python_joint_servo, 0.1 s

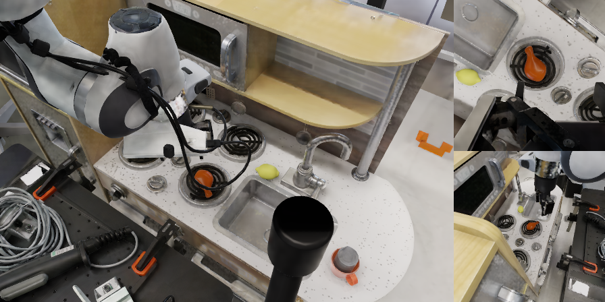R joints -10 22 4 -143 -9 173 -33, 497 -35 188, 13 -1 -99, -59 81 -8, 76. Camera 153 -405 812, 51 38 -77, 60 -80 0
arm.servo_j([-0.175, 0.384, 0.075, -2.490, -0.156, 3.013, -0.582])
arm.gripper.move(0.076)

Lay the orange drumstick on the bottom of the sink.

arm.servo_j([-0.302, 0.567, 0.174, -2.357, -0.159, 3.062, -0.731])
arm.gripper.move(0.077)
